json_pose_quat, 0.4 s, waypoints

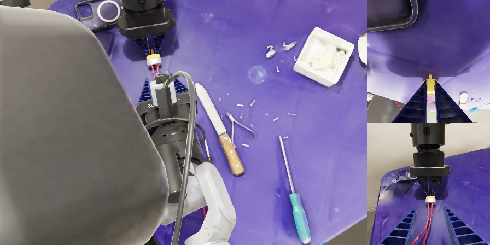R 220 146 124, 21 86 -46, 96 -26 -4, 49. L 243 237 19, -13 -41 -90, 95 -31 0, 14. Camera 154 -84 1028, 7 14 -99, 88 -47 0
{"right": {"position": [0.220, 0.146, 0.124], "rotation": [0.333, -0.684, -0.510, -0.402], "gripper": 0.049}, "left": {"position": [0.243, 0.237, 0.019], "rotation": [0.129, 0.790, 0.572, -0.178], "gripper": 0.014}}

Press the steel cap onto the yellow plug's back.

{"right": {"position": [0.220, 0.143, 0.125], "rotation": [0.331, -0.687, -0.508, -0.401], "gripper": 0.050}, "left": {"position": [0.243, 0.236, 0.017], "rotation": [0.129, 0.790, 0.572, -0.177], "gripper": 0.000}}
